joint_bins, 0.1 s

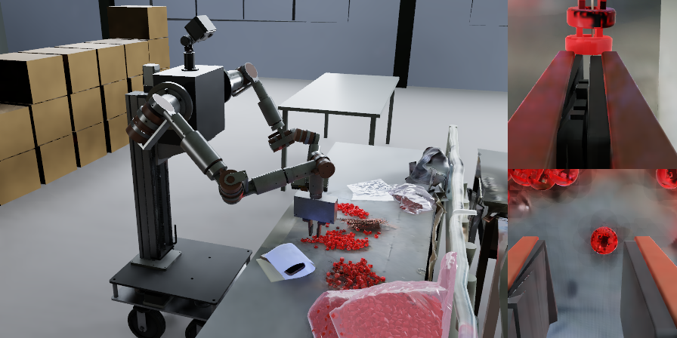R joints -41 66 57 -70 48 101 -51, 661 -257 61, 0 10 -99, 100 -9 -1, 20. L joints -124 -93 142 -82 -40 61 20, 589 -72 87, 6 -71 -71, -100 -9 0, 1. Torso joints 481. Base. Head 0 50. Camera 958 -1797 866, -30 89 -34, 95 32 0

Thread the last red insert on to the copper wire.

129 131 125 135 124 127 127 70 129 128 128 128 128 128 128 0 128 128 128 128 128 128
